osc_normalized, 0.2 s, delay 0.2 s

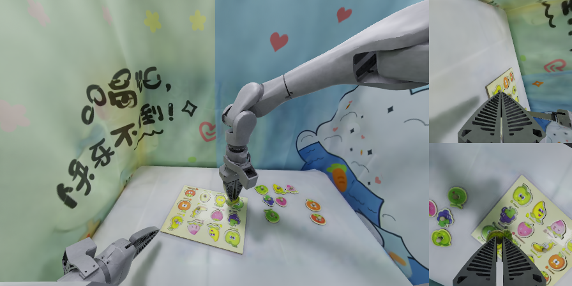R 290 -48 66, 1 -1 -100, -44 90 -1, 11. L 156 220 69, 80 -34 -50, 38 -35 85, 0. Base. Camera -119 25 584, 84 0 -54, 0 -100 0

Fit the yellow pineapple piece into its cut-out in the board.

[0.066, 0.077, -0.011, -0.004, 0.004, 0.228, 0.89, 0.000, 0.000, 0.000, 0.000, 0.000, 0.000, 1.00, 0.000, 0.000, 0.000]
